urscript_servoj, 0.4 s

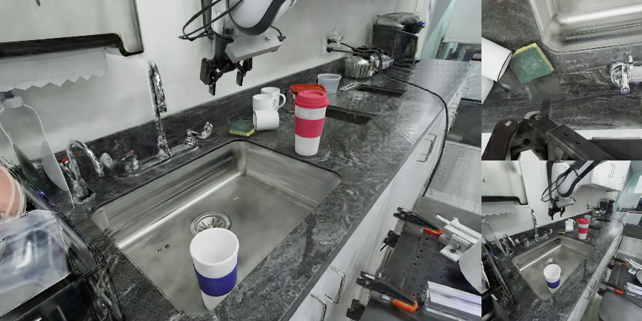R joints 13 13 -9 -109 -13 139 24, 685 20 196, 31 -17 -93, 23 97 -10, 87. Camera 151 578 405, 57 -66 -49, -76 -65 -2
servoj([0.2233, 0.2296, -0.1581, -1.8962, -0.2277, 2.4174, 0.4108])
rq_move(0)

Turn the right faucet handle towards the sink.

servoj([0.2250, 0.2305, -0.1584, -1.8979, -0.2301, 2.4186, 0.4177])
